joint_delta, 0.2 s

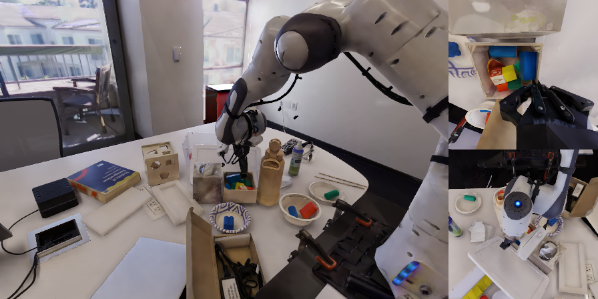R joints 15 56 -23 -101 21 147 110, 606 -104 75, -8 -10 -99, 77 -63 0, 5. Camera 36 535 641, 66 -59 -46, -66 -75 4

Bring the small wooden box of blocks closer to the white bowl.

R501497499499500497501495
